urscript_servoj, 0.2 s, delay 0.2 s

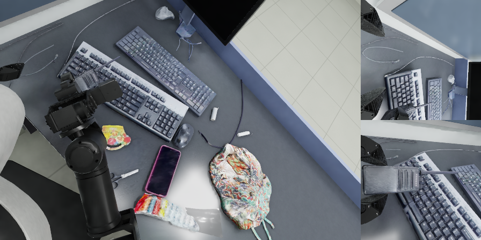R joints -9 -12 41 -119 -86 14 -72, 419 62 102, 58 33 -75, -31 -76 -57, 51. L joints 23 23 19 -157 62 73 32, 380 229 173, 81 -12 -58, -14 -99 0, 92. Camera 113 -159 848, 46 -15 -88, 39 -85 35
servoj([-0.1626, -0.2008, 0.7157, -2.0852, -1.5058, 0.2370, -1.2595]) # right
rq_move(113) # right
servoj([0.3951, 0.4031, 0.3401, -2.7479, 1.0874, 1.2748, 0.5551]) # left
rq_move(0) # left

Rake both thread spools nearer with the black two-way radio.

servoj([-0.1428, -0.1782, 0.8865, -2.0621, -1.2392, 0.5136, -1.4725]) # right
rq_move(226) # right
